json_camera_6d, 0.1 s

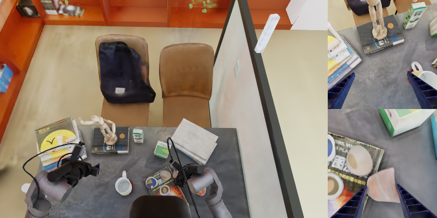R 79 363 1208, -37 16 92, 66 -65 38, 57. L -358 249 1036, 13 -11 98, 96 26 -10, 103. Camera 1278, 1 -47 -88
{"right": {"position": [0.079, 0.363, 1.208], "rotation": [-0.655, -0.743, -0.137, 0.660, -0.651, 0.376], "gripper": 0.057}, "left": {"position": [-0.358, 0.249, 1.036], "rotation": [0.246, -0.958, -0.145, 0.960, 0.261, -0.099], "gripper": 0.103}}

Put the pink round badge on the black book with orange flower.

{"right": {"position": [0.076, 0.402, 1.189], "rotation": [-0.712, -0.679, -0.179, 0.572, -0.708, 0.413], "gripper": 0.047}, "left": {"position": [-0.358, 0.249, 1.036], "rotation": [0.246, -0.958, -0.145, 0.960, 0.262, -0.099], "gripper": 0.103}}
